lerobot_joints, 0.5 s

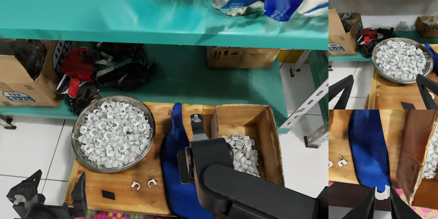R joints -69 21 91 -88 -82 -58 70, 480 -77 138, 10 -1 -99, 18 -98 3, 21. L joints -3 -6 2 113 5 1 -42, 437 238 165, 93 2 -38, 2 -100 -1, 99. Camera 340 -21 711, 46 6 -89, 8 -100 -3
{"right_j1.pos": -69.5, "right_j2.pos": 20.6, "right_j3.pos": 91.3, "right_j4.pos": -88.1, "right_j5.pos": -82.2, "right_j6.pos": -58.5, "right_j7.pos": 70.3, "right_grip.pos": 21, "left_j1.pos": -2.7, "left_j2.pos": -5.6, "left_j3.pos": 1.8, "left_j4.pos": 112.9, "left_j5.pos": 5.0, "left_j6.pos": 1.1, "left_j7.pos": -42.4, "left_grip.pos": 99}

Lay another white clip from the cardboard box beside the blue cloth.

{"right_j1.pos": -60.6, "right_j2.pos": 6.6, "right_j3.pos": 94.2, "right_j4.pos": -83.2, "right_j5.pos": -78.7, "right_j6.pos": -58.9, "right_j7.pos": 62.3, "right_grip.pos": 6, "left_j1.pos": -2.7, "left_j2.pos": -5.6, "left_j3.pos": 1.8, "left_j4.pos": 112.9, "left_j5.pos": 5.0, "left_j6.pos": 1.1, "left_j7.pos": -42.4, "left_grip.pos": 99}
